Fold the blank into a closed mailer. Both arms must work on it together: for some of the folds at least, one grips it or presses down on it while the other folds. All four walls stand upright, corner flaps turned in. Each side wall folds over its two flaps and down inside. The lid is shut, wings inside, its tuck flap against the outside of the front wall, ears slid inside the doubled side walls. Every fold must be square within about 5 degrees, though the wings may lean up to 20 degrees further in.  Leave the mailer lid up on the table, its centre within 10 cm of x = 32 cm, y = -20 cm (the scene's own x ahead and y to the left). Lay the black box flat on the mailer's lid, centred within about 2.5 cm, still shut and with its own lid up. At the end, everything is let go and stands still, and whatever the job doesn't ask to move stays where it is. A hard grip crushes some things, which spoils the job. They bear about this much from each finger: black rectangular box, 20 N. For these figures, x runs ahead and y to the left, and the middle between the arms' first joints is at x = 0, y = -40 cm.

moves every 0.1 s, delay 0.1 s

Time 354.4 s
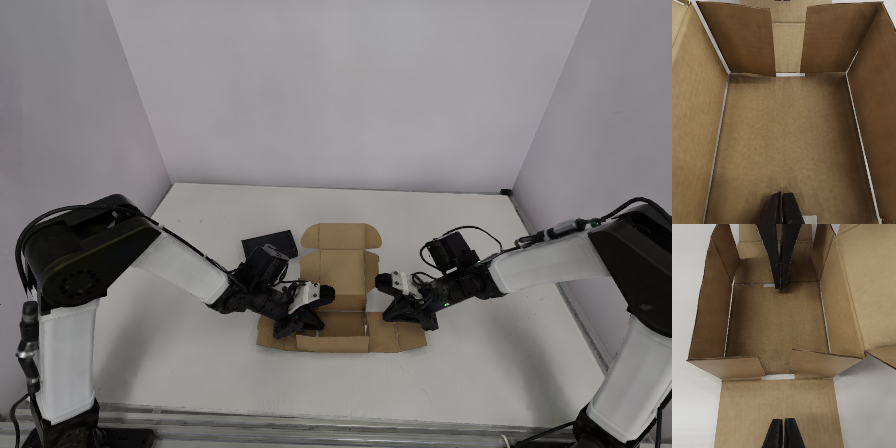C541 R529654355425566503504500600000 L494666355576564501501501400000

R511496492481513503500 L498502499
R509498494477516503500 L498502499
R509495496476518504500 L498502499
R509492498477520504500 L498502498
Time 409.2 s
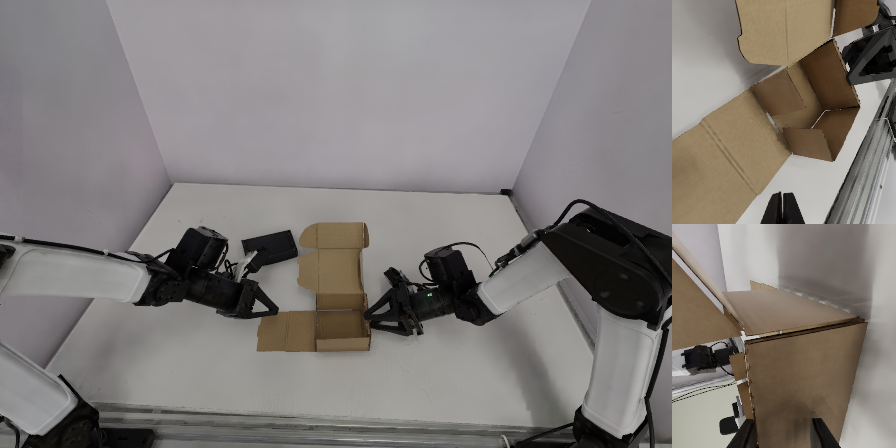C541 R518655354409542497542591500030 L471647352577562511561431461000

L481500498477475499500
L481500498477475499500
L480501498477475500500
L473506500488474500500
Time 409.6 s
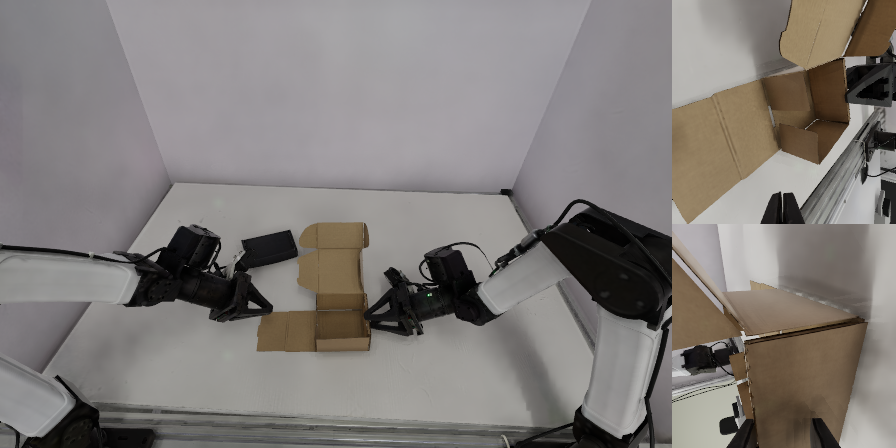C541 R518655354409542497542591500030 L469645351577563513564424488000

L466511501499474501500
L459515503509473501500
L461511510515474501500
L471504515515479500500
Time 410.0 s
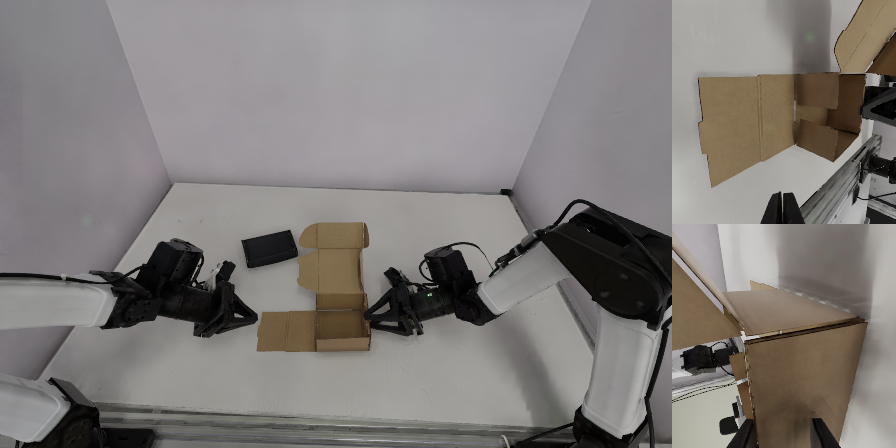C541 R518655354409542497542591500030 L460650348572564527566425503000

L483504519512485500530
L491507519509489499530
L493512516506492500523
L492516511504493500500
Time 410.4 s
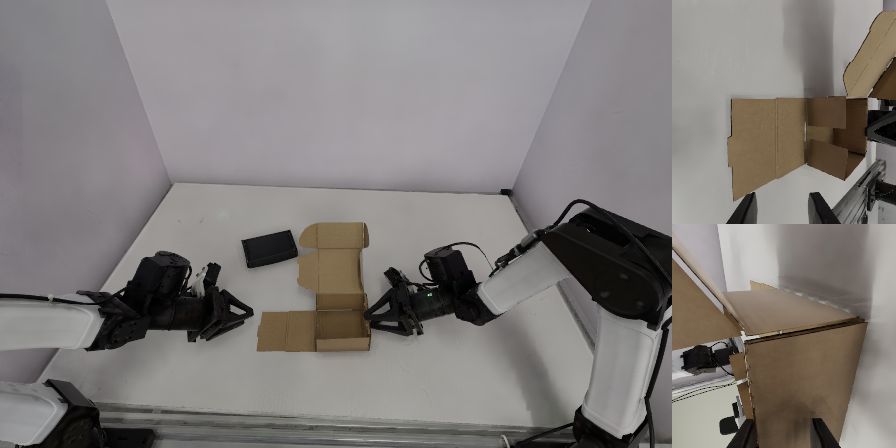C541 R518655354409542497542591500030 L458652351569562537566425503029

L493512510504494500500
L493509510504495500500
L493509510504495500500
L493510509504495500500
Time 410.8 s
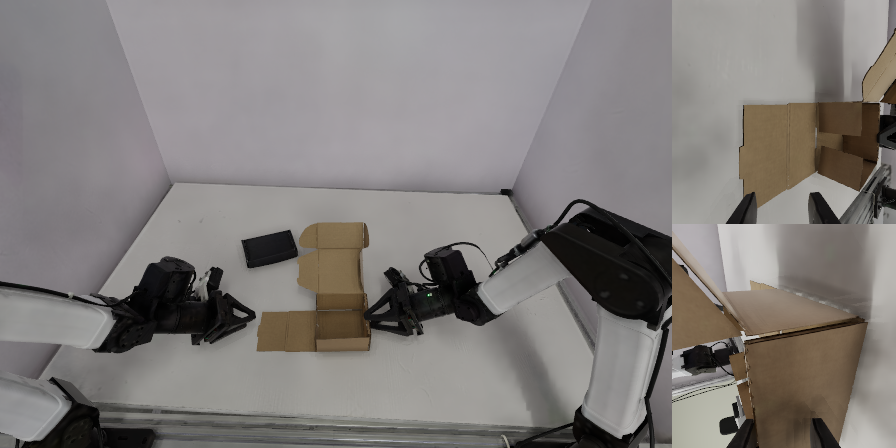C541 R518655354409542497542591500030 L458655352569562538566425503029

L493509507504495500500
L492506506503495500500
L492503505503495500500
L492502505503495500500
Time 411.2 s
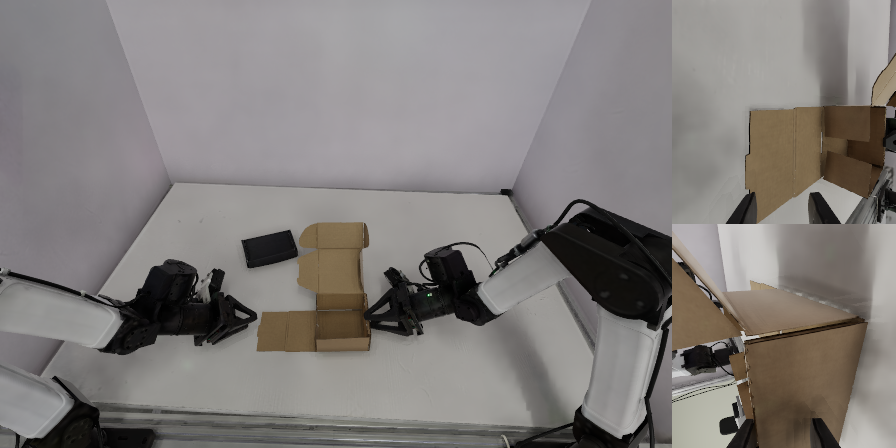C541 R518655354409542497542591500030 L458656353569561538565424503029

L491503504503495501500
L491504503502495501500
L490504503502495501500
L492504503501496501500
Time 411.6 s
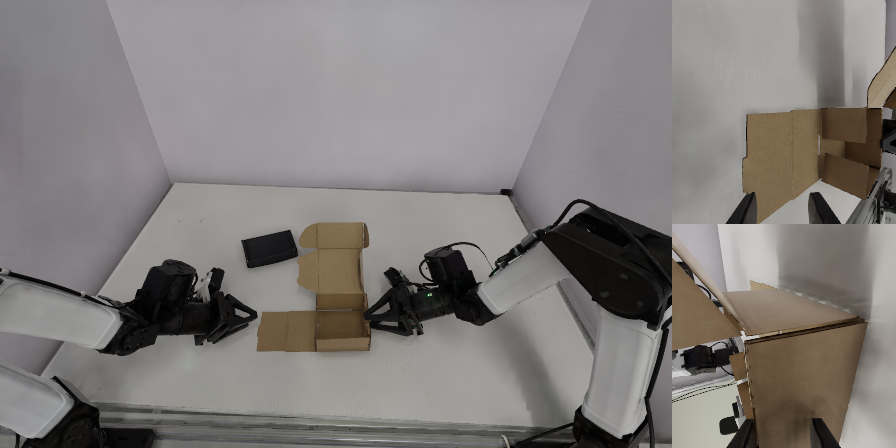C541 R518655354409542497542591500030 L457657353569561540565424503029

L495501503502497501500
L498498503
hold
hold
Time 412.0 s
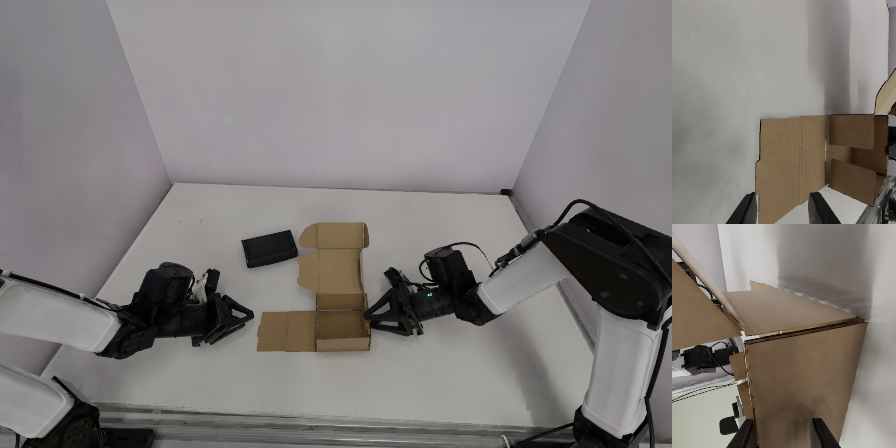C541 R518655354409542497542591500030 L456657354567561543566425504029

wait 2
R502501500 L501504500
R503500500 L502508501500502500500
R503500500 L502512502
R503501499 L502514503
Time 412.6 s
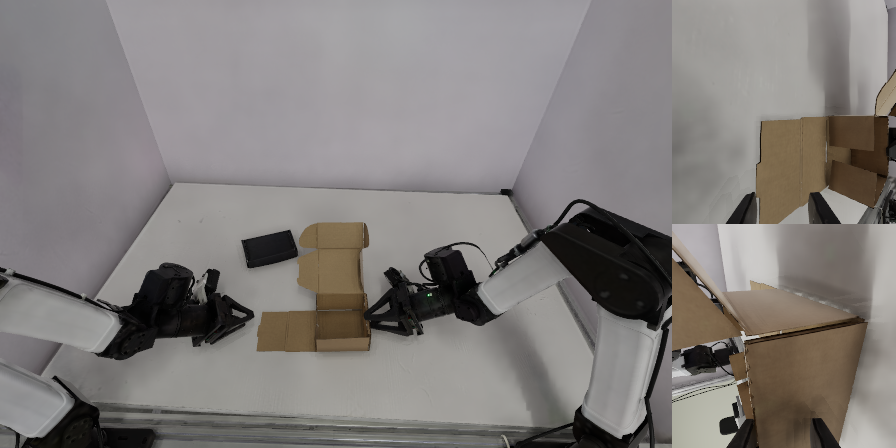C541 R518655354409542497542591500030 L456659355567561543566425504029

R504500499 L502511503
R505500499 L504508503
R507500499 L505507502
R508500499 L505507500
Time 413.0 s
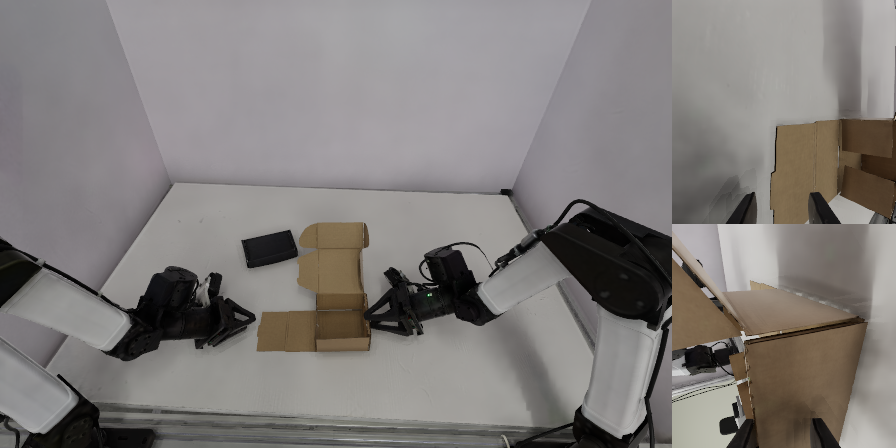C541 R518655354409542497542591500030 L456662356566561543566425505029

R507500499 L504505499
R506500499 L504503499
R505500499 L504502498
R505500499 L503503498
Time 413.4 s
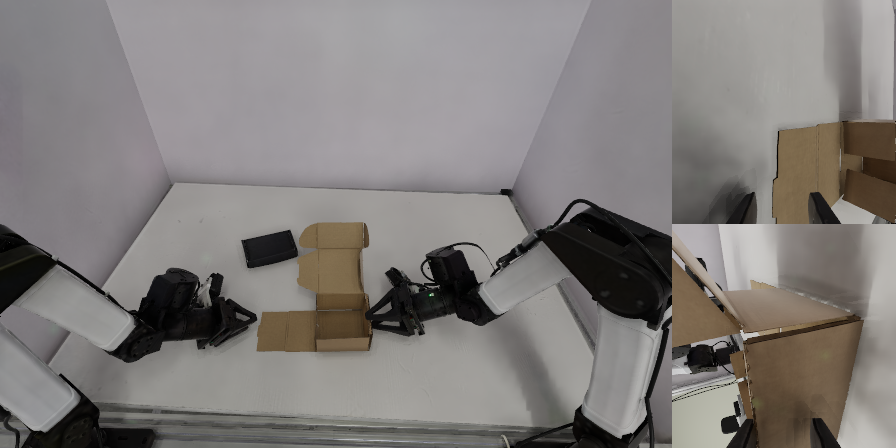C541 R519655354409541497541591500030 L457662356567560543565425504029

R505500500 L503503497
R505500500 L502504497
R505500499 L502504497
R505500499 L502502498
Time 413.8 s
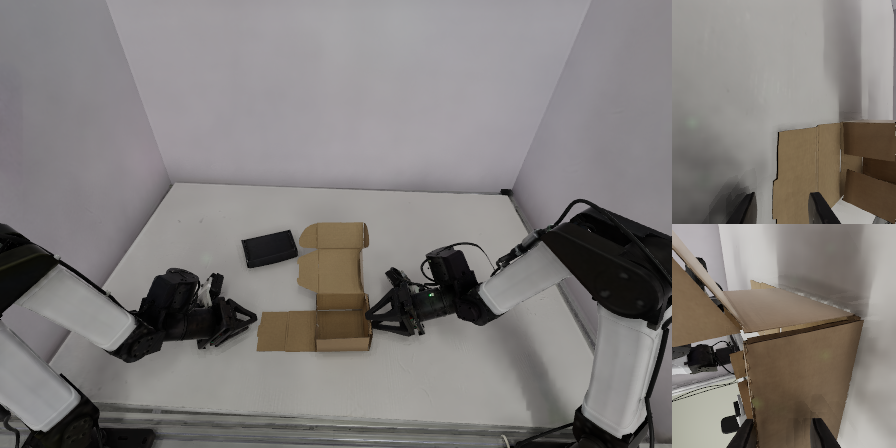C541 R519655354409541497541591500030 L457663356567561543566425504029

R505500500 L502501499
R505500499 L502499499
R505500499
R505500499
R506500500
R507500500
R508500500
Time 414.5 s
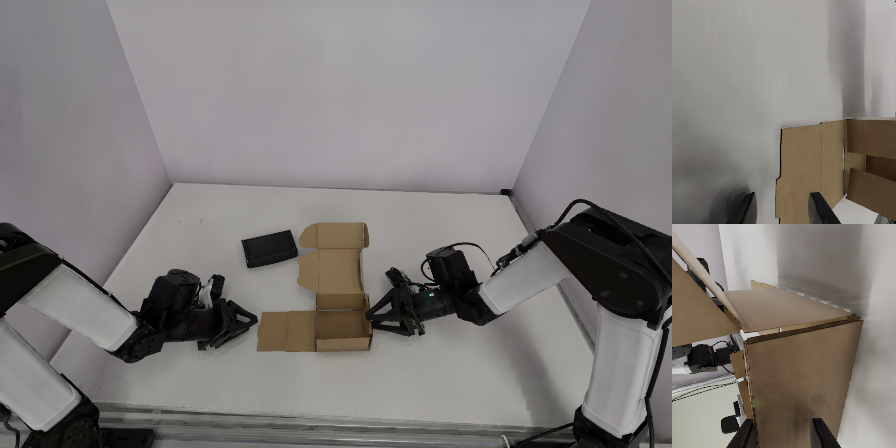C541 R519655354409541497541591500030 L457664356567561542566425504029

R509500499
R508500499
R507499499
R506499499
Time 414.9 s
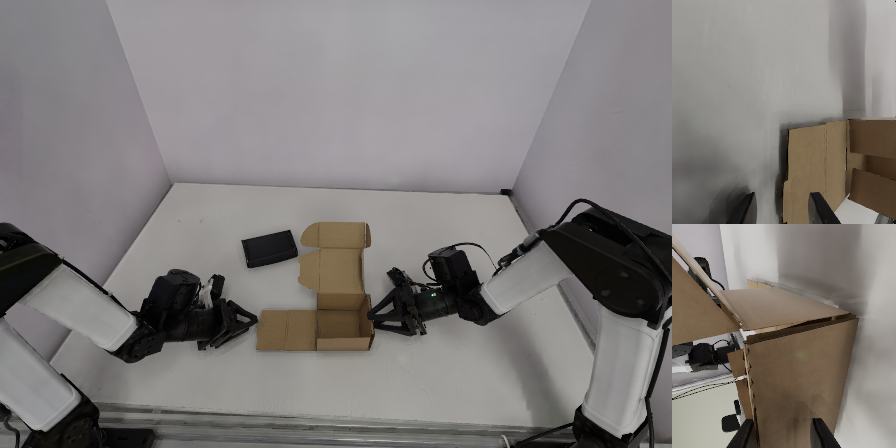C541 R520655354409541497541591500030 L457664356567561542566425504029

R505499499
R505499499
R505499499
R505499499
R505499499
R505499499 L509499501
R505499499 L518499501
R505499499 L516499502
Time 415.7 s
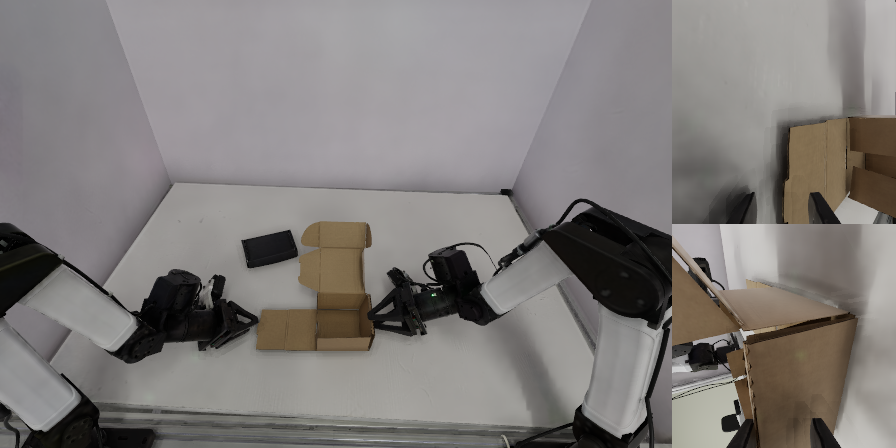C541 R520655354409541497541591500030 L459664354568561540566425502029

R505499499 L516498507
R505499499 L513499510500495499500
R505499499 L514499510500495499500
R505499499 L511499509500496499500
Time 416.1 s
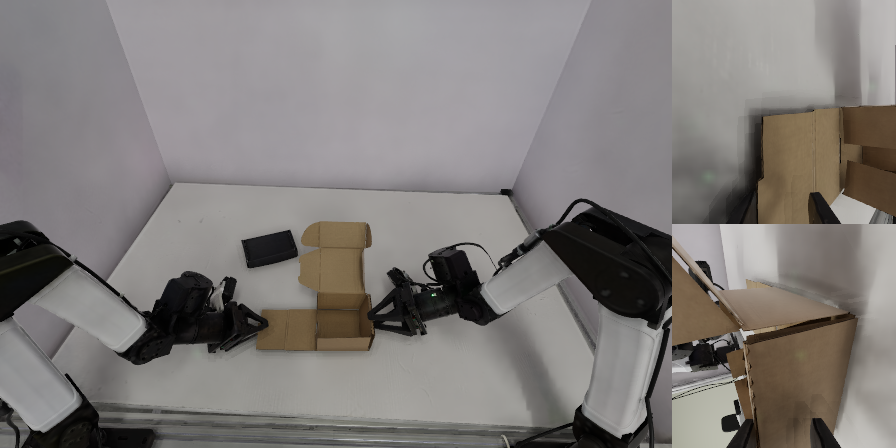C541 R520655354409541497541591500030 L465664353569561539566425500029

R502499499 L505499509500495500500
R499499499 L501499510500495500500
R497500499 L500498509500496500500
R494499499 L500498509500496500500
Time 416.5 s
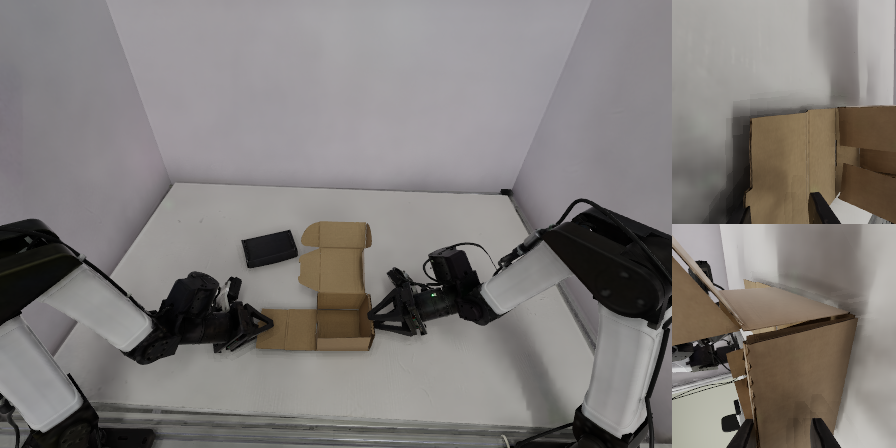C541 R520655354409541497541591500030 L466664353569561539566425501029

R492500500 L500499508500496500500
R490499501 L500500507500497500500
R491499501 L499501504
R494500501 L499502502
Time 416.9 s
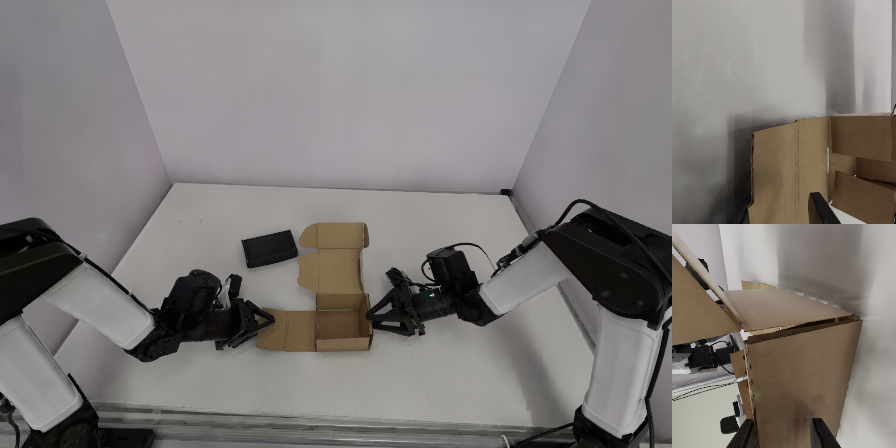C541 R518655354409541497541591500030 L466663355568561541566425502029

R496499501
R496499501
R496499501
R496499501
R496499501
R496499501
R496499501 L505494504500501500500
R497499501 L509489507500503500500
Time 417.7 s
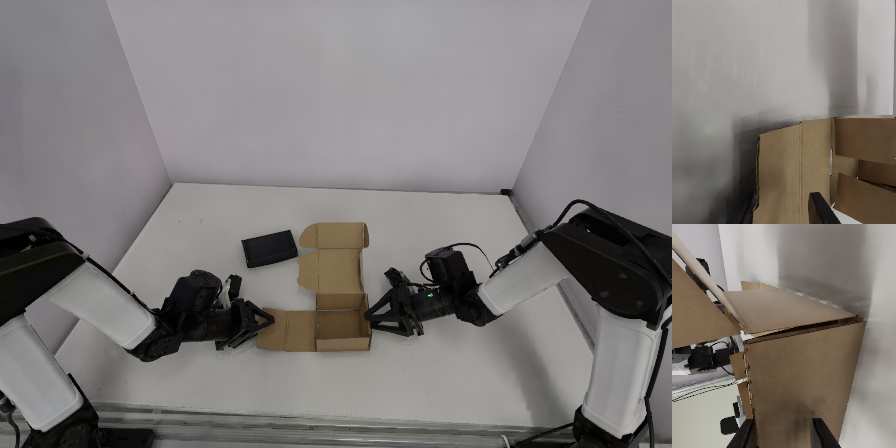C541 R518655354409541497541591500030 L466663356568561541566425503029

R497499501 L508490507
R497499501 L504495501
R496499501 L499500495
R496499501 L498501494
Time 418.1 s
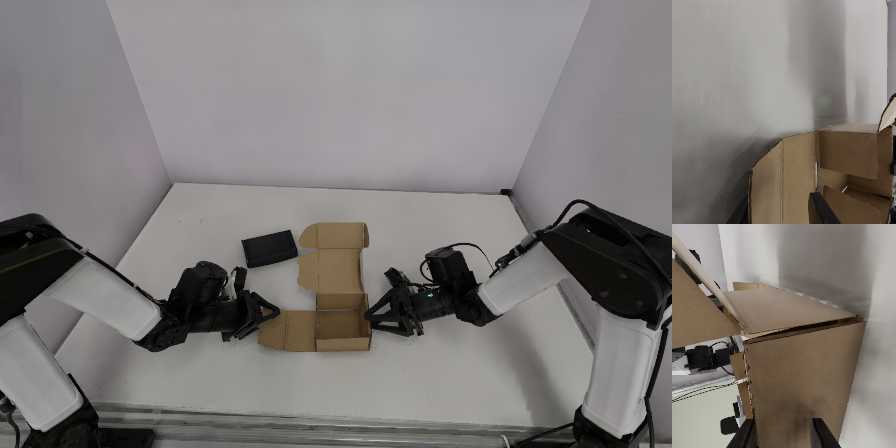C541 R518655354409541497541591500030 L469661359568560542565424502029

R497499501 L498500495
R497499501 L499499496
R497499501 L499498497500502500471
R497499501 L499497498501501500471
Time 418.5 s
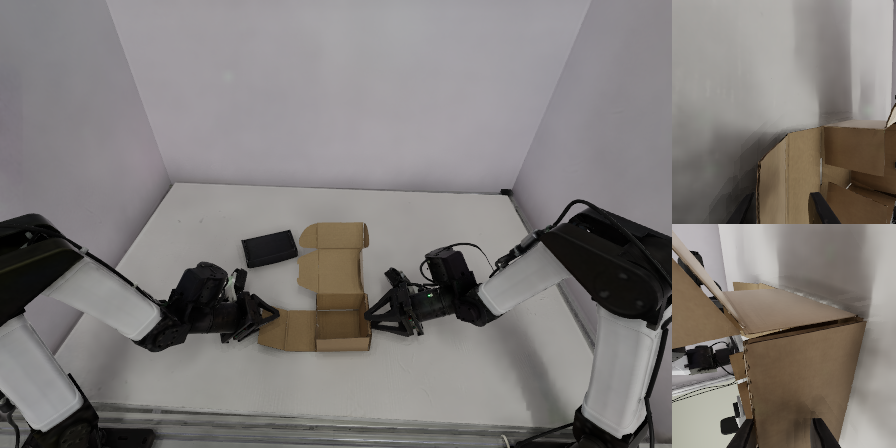C541 R518655354409541497541591500030 L468662358568561540566425502015

R497499501 L499498499501500500485
R497499501
R497499501
R497499501
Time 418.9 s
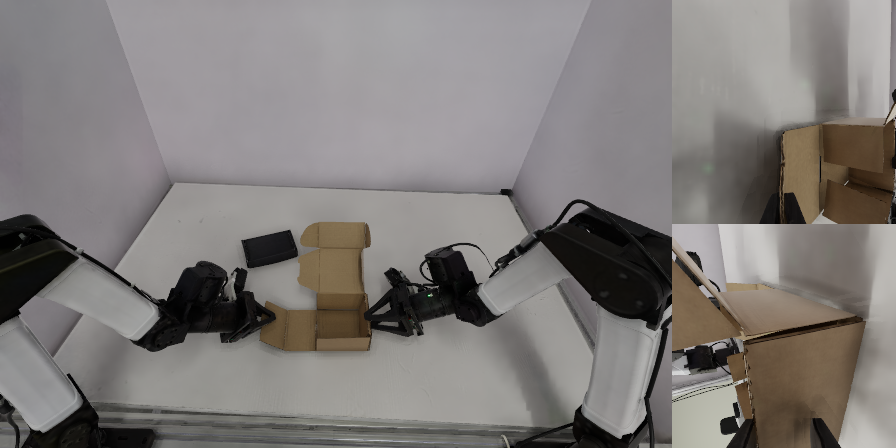C541 R518655354409541497541591500030 L469661357569561540566425502001

R497499501
R497499501
R497499501
R497499501
R497499501
R497499501
R498499501
R498499501
